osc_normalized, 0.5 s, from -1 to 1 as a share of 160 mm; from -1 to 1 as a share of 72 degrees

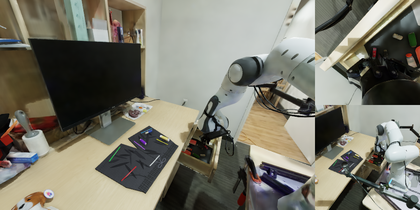R 355 -462 -167, -7 -10 -99, 57 81 -12, 30. Camera 277 390 526, 49 -75 -45, -82 -57 6

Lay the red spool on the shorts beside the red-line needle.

[-0.012, -0.009, -0.147, 0.000, 0.000, 0.000, 0.30]
